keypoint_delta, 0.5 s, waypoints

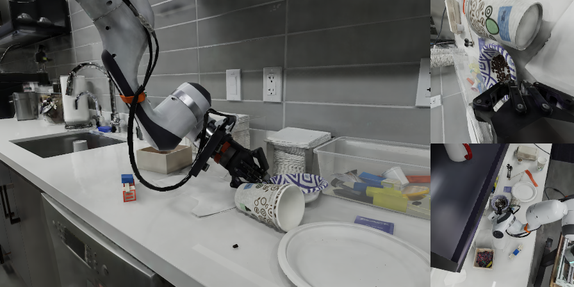R 126 267 662, 72 57 -40, -50 82 27, 13. Camera 288, -1 22 97, 100 3 0

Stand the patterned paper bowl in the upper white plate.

R481482514501498500496505502
